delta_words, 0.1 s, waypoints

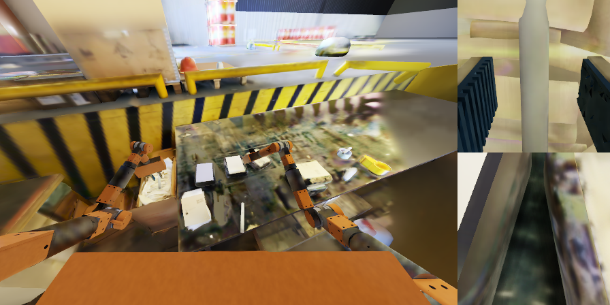R 129 611 610, -27 79 55, 90 0 43, 88. L -485 683 522, -4 100 8, 91 0 42, 36. Base. Camera 703, -1 67 74, 100 2 0

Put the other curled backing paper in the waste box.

R right 0 cw 1 close 1 L up 13 tipaway 0 open 1 B500500500
